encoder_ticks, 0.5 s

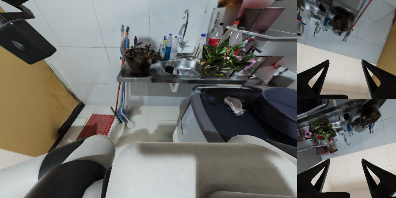R joints 38 91 134 -120 23 -48 -88, 321 -247 440, 93 1 -36, 10 96 27, 89. L joints 39 88 135 -121 22 -46 -89, 317 261 437, 93 2 -36, -14 94 -31, 89. Torso joints 679. Base. Camera 63 59 429, 70 0 -71, 0 -100 1
2484,3080,3576,685,2306,1505,1043,89,2490,3047,3579,675,2304,1521,1038,89,679,0,0,2048

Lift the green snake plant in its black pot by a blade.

2484,3080,3576,685,2307,1505,1043,89,2490,3047,3579,675,2304,1520,1037,89,679,25,1,2048
